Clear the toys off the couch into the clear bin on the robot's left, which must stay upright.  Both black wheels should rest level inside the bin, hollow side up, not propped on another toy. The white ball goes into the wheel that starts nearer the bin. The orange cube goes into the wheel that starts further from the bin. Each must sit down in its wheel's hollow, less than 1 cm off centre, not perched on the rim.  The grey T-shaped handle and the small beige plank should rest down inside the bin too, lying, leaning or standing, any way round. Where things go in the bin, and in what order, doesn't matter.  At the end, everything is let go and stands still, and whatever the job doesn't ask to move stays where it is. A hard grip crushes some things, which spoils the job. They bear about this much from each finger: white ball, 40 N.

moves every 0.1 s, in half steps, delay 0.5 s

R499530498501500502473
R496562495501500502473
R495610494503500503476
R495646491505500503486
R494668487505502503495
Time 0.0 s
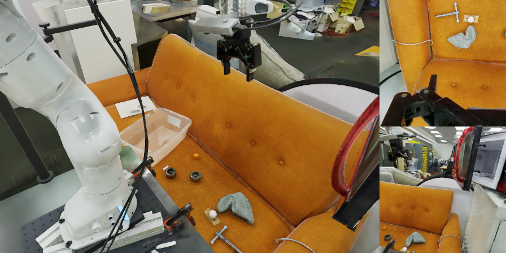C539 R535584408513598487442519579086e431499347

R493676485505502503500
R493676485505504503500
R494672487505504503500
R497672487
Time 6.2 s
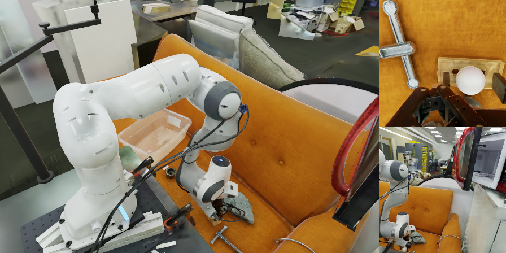C539 R526752399498600497441501581048e511583392

R499500498498498501465
hold
hold
hold
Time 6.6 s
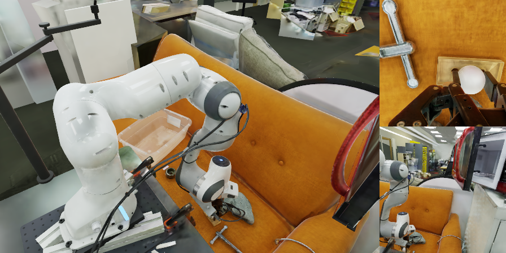C539 R526752399498600497441501581035e511583392

hold
R499468498
R498438501
R488398529498484501490
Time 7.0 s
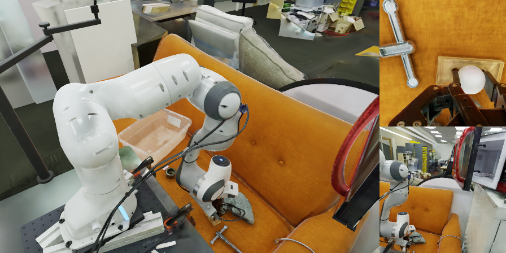C539 R526752399497600496440501580035e511583392

R476364555497468503490
R454368597495450504490
R435386624494438505490
R420420637494432505490
R414448640494430505490
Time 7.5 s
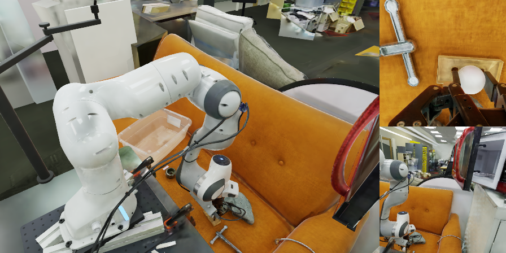C539 R527749399497600496439501579035e510579394

R409470631495430504490
R410482625498430504490
R406486618498430504490
R401488612497430503490
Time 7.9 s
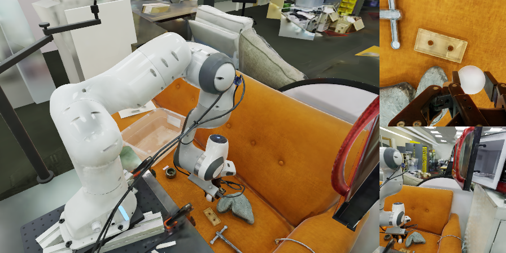C539 R518733420496600493417501556035e501566404

R394488607497430503490
R387490602498430501490
R389498595498434501490
R395508587498436501490
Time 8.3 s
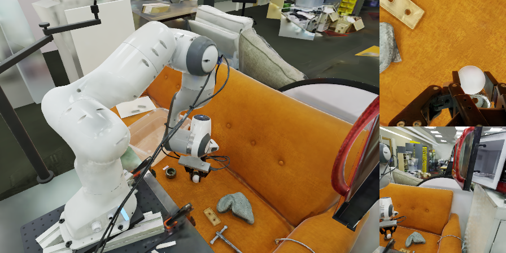C539 R503731438496599489404499527035e491562414

R428526564500454500490
R458544544503470500490
R488542523503486500490
R508534512503492500490
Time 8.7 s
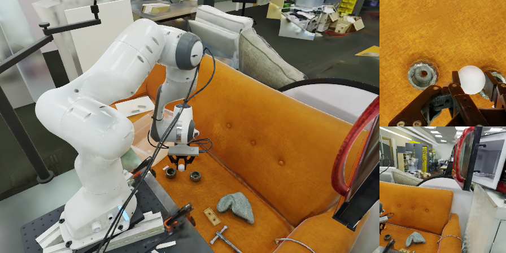C539 R484730454497599486400496492035e480563421

R513520510
R513510510
R512504511
R509502508
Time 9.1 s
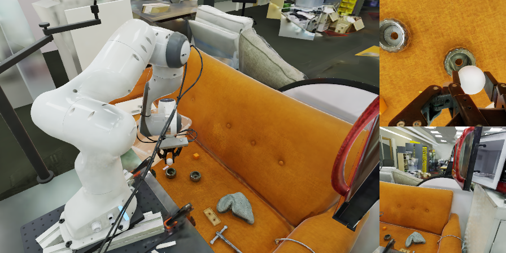C539 R472733461500599484404495473035e472565426

R508502506
R504502502
hold
R494502502
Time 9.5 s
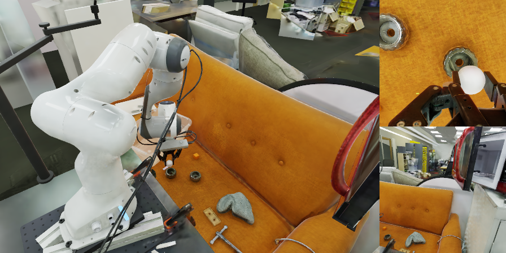C539 R473735462500599484404495471035e473568426

R493502504
R494500505
R498500504
hold
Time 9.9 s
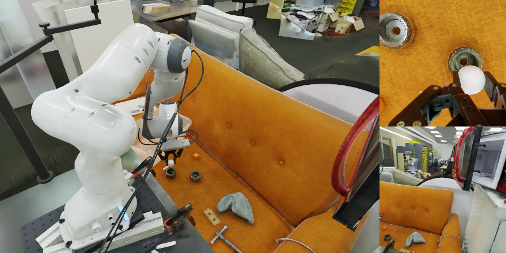C539 R474736462500599484405496470035e473568426

hold
hold
hold
hold
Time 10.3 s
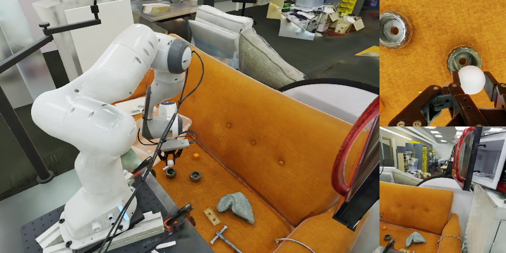C539 R474736462500599485404495471035e473569426

hold
hold
R503516492
R505530485502500499490
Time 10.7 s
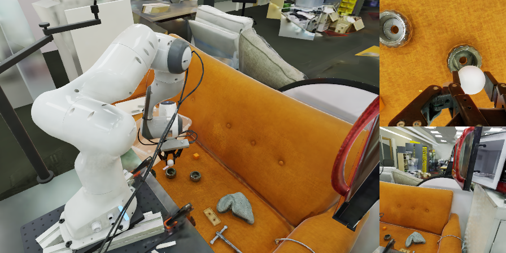C539 R474736462500599485404496471035e474569426

R505542485
R505548488503500497490
R502546496
R501544502
R501532504
R501522504
R502512506
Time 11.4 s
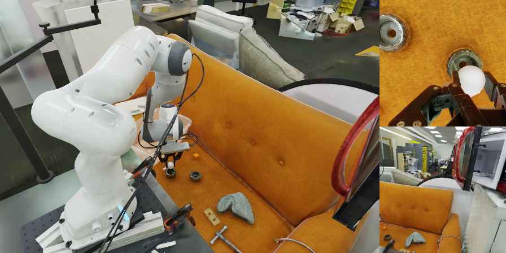C539 R474741459499599486404495472035e474573426

R504506505
R505502506
R504500505
R504500505
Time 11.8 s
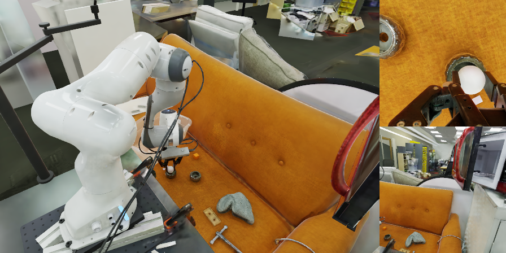C539 R473745459499599487404495472035e474577427

R503500503
hold
hold
hold
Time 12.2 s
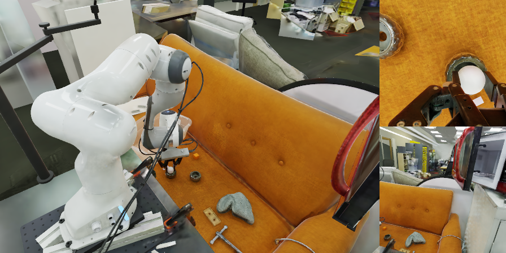C539 R474746459499599487404496472035e473578427

R502500499500500500540
R502500499500500500540
R502500499500500500540
R500500500500500500540
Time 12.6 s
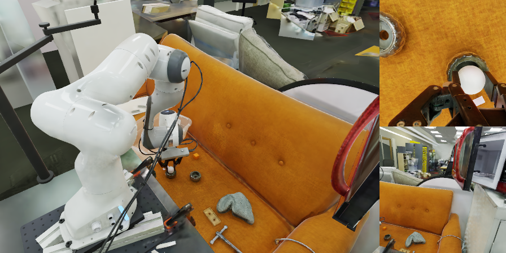C539 R474746460501599487404497471035e472578427

R500500500500500500534
R499500498500500500526
R499500498500500500517
R499500498500500500508
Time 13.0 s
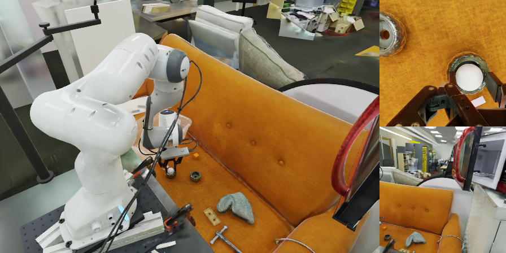C539 R474746460501599487404497471052e472578427

hold
hold
hold
hold
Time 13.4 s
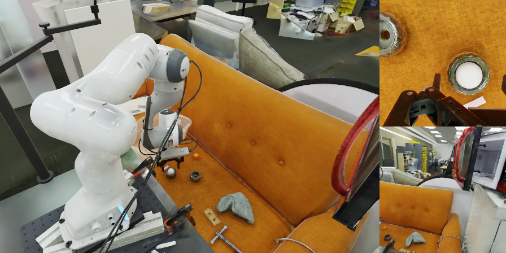C539 R474746460501599487404497471087e472578428

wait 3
R501518502
R501538504
R501546504
R501552504
R501542502
R501532502
R504518505
R504510507
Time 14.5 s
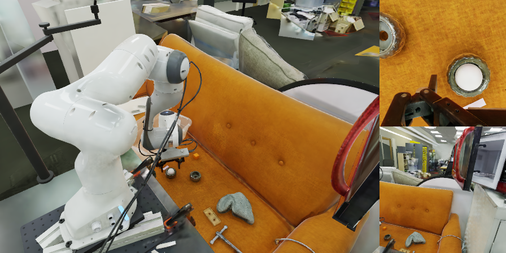C539 R474748459501599487404497471087e472580428

R504504507
R504502507
R502502506
R502502506
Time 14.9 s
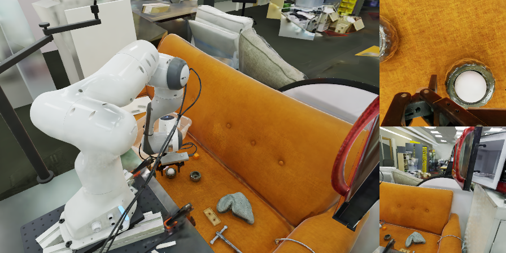C539 R473754458501599486404497471087e472585427

R501502504
R500502503
hold
hold
hold
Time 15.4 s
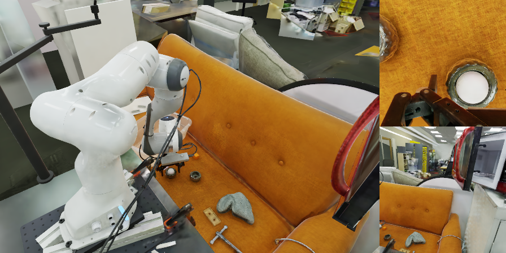C539 R474754459501599487404497471087e472586427

hold
hold
R502500499500500500460
R502500499498500501460
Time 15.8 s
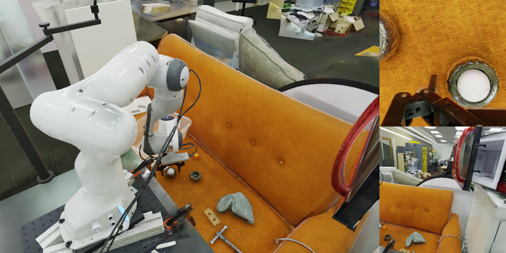C539 R474754459501599487404497471087e471586427

R502500499500498500460
R500500500498498501460
R500500500498498501460
R500500500498498501460
R502500499497500500460
R500500497497500500460
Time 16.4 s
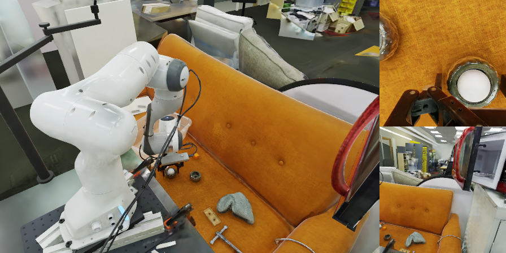C539 R474754459501599487404497471065e471586427

hold
hold
hold
hold
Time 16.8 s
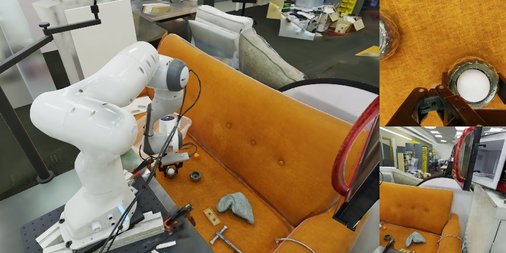C539 R474754459501599487404497471061e471586427

R498472501
R497442505
R498392513500498500490
R497346515500496500490
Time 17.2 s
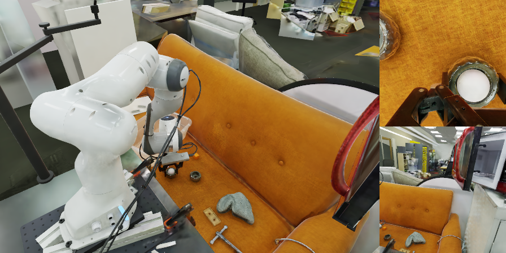C539 R474754459501599486404497471061e471586427

R494312518498494501490
R489296515496492501490
R477300525496490501490
R465310536496488501490
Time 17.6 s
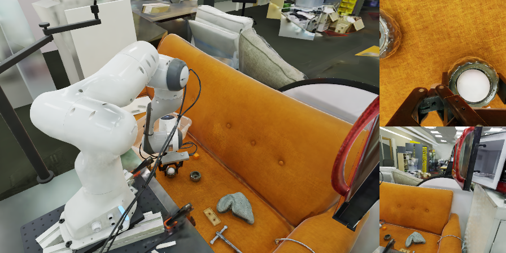C539 R474752461502599487405498470061e471581427

R446338554496488501490
R433362573498490501490
R424390589498490501490
R423410603499490498490
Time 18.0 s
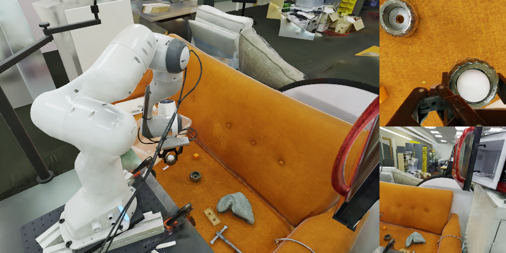C539 R473725469502599486406497467061e471562425

R423442616499490498490
R422468627499488498490
R446528597499490498490
R469586566499492498490
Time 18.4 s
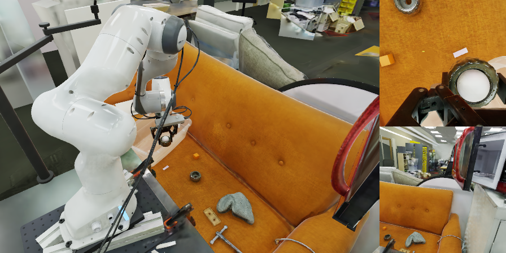C539 R464707480501599485407496462061e468550423

R492608533500494500490
R508608519
R516572518
R515536524506496495490
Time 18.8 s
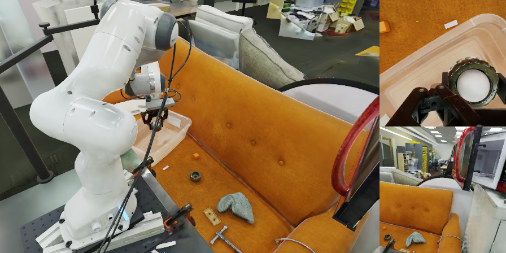C539 R452699496502599484410495457060e463551425

R512510526509496495490
R511496525508496493490
R511494522508496493490
R510496518506498495490
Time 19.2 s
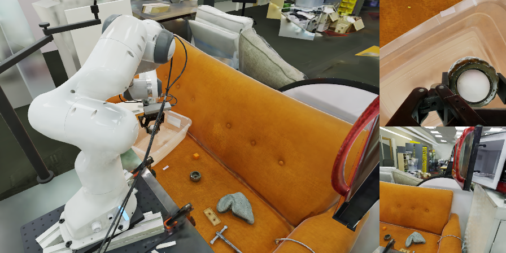C539 R449713497501598481411492456060e461562429

R510498512506498495490
R508500506505498496490
R505500503
hold
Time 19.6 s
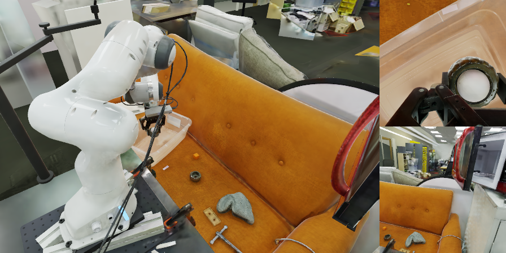C539 R449715499501598482411492455060e461565430

hold
hold
R499498496
R499498496
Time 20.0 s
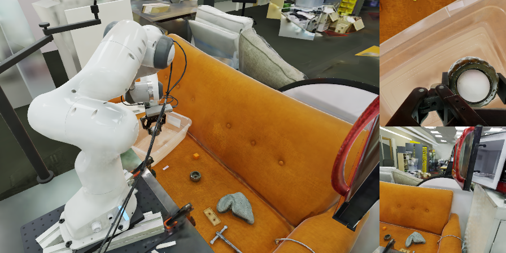C539 R451715501503599484412495453060e460565430

R499498496
R499498496
R499498496
hold
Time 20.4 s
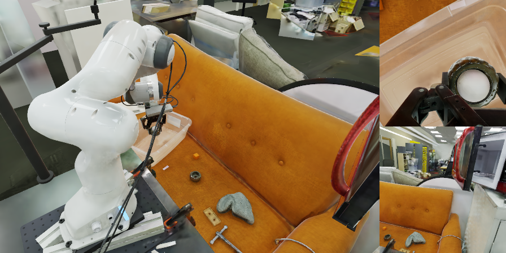C539 R451715501503599484411496454060e460565430

hold
hold
R500496500
R500496500
hold
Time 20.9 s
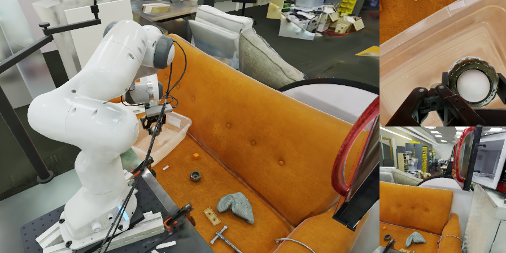C539 R451715500503599484411496454060e460565430

hold
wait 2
R501530502
R504558505
R504604505
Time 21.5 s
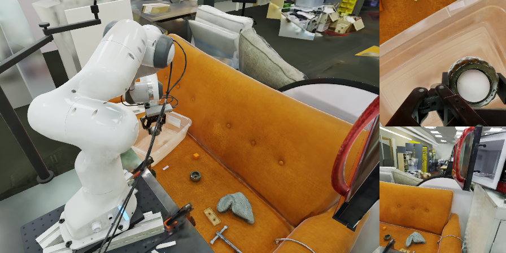C539 R451715500503599484411496454060e460566430

R501644507
R499668511
R499678517
R498656523
R501630526
R503600529
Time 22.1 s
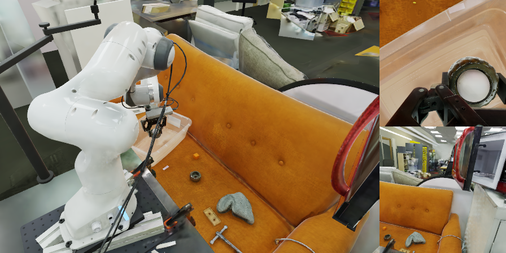C539 R451722498503598483411495455060e459572431

R505578527
R504556517
R504542505
R503530500
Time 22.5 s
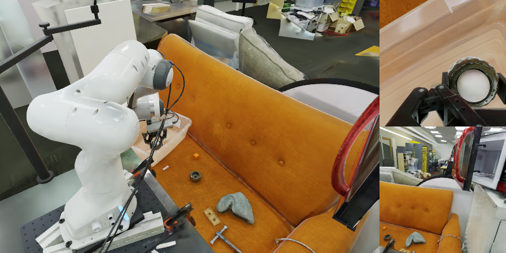C539 R451742497503598483411495455060e457588431

R504522502
R504518505
R504518505
R503518503
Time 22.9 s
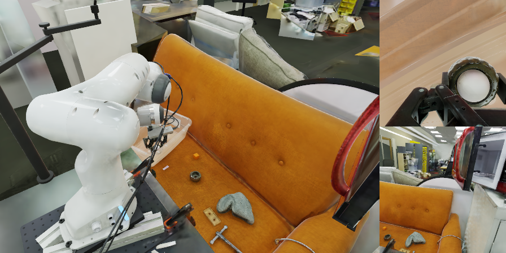C539 R451750499503599484411496455060e456598430

R503520500
R503518500
R501512502
R501506502
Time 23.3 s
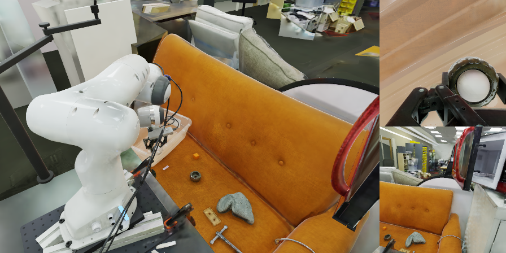C539 R451750499503599485411496455060e456600430

hold
hold
hold
hold
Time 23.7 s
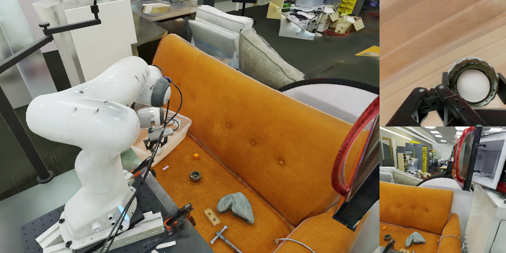C539 R451753499503599485411496454060e455601429

hold
hold
hold
R499500498500500500514
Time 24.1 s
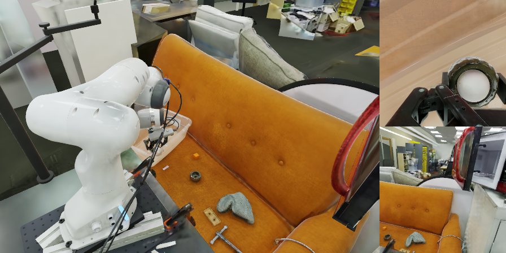C539 R451753499504599484411496454060e455603429

R499500498500500500514
R499500498500500500514
R499498498500500500509
hold
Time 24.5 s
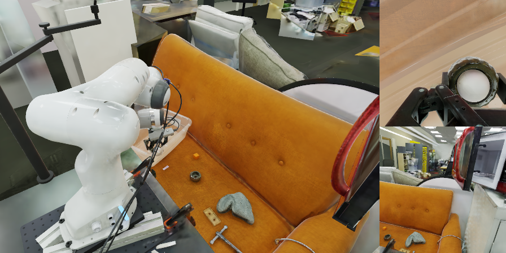C539 R451753499503599484411496454060e455603429

R500496503
R500496503
R500496503
R500496503
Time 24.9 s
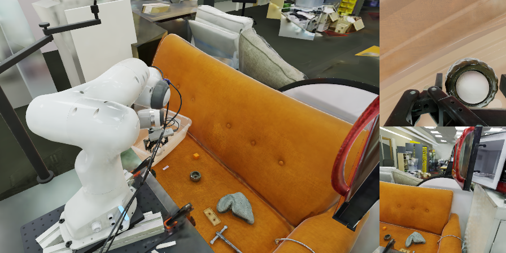C539 R451753499503599484411495454074e455602429

R500496503
R500496503
R498464501
R500434500
R500384497
R501344492
R520320483498502501475
R536312472498502501475
R578342456501500504478
R612374446502496509488
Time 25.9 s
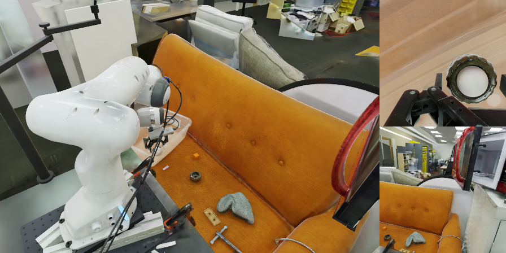C539 R451748501504599485412496453075e456596430

R639428444505492512500
R653470451510488515500
R651508460513486515500
R644532471513486515500
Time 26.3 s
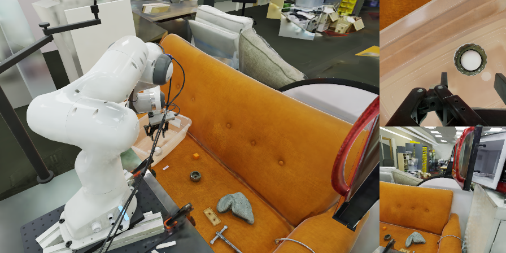C539 R456724504505599486412498453053e461577431

R635554482515486514500
R629572497516486513500
R604602508518486511500
R582624516518486511500
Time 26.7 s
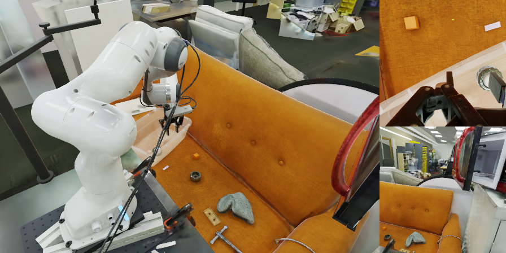C539 R482715498501599488413495450050e474566425

R542622522515490508500
R515612527512494505500
R501576528511498504500
R498544531510498502500
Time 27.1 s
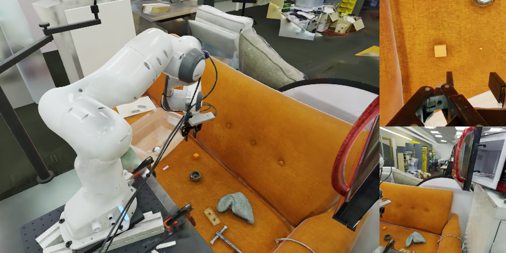C539 R504722492496600491417492445050e486573419

R502520530508500501500
R505508525507500499500
R503506519507500499500
R502506514
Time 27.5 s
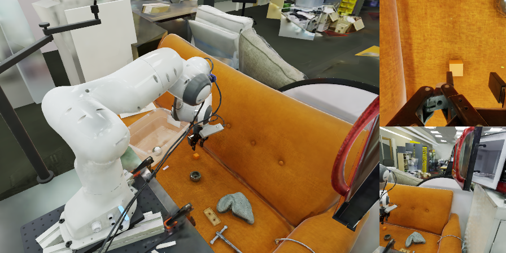C539 R509738491492600494420490441050e490587416

R499508511
R500508506
R501506502
R503504500
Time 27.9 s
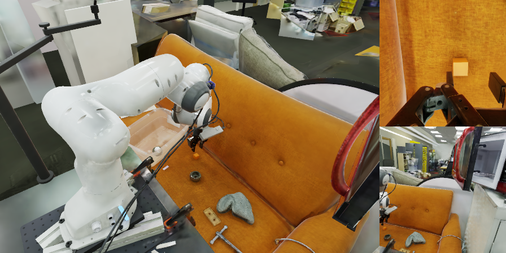C539 R510738493492600496419492441050e489591416

hold
hold
hold
hold
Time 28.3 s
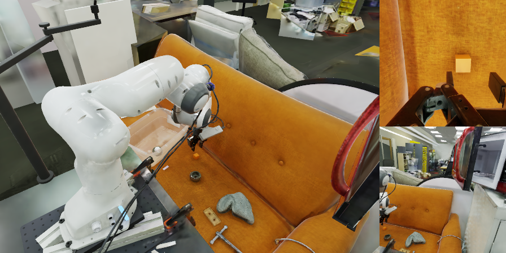C539 R509739494492600498419493441050e489592416

hold
hold
hold
R497522500
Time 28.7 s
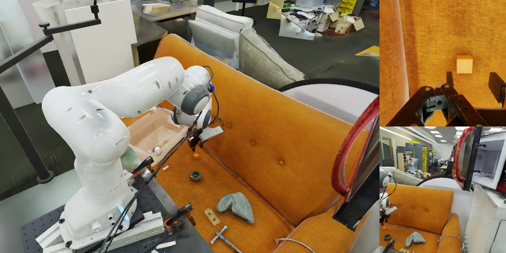C539 R510740494492600499420493441050e490594416

R498544501497502500500
R497564503
R494578502
R494572502
R497560503
R498540501
R498524501e472530508
R498510501e477514510
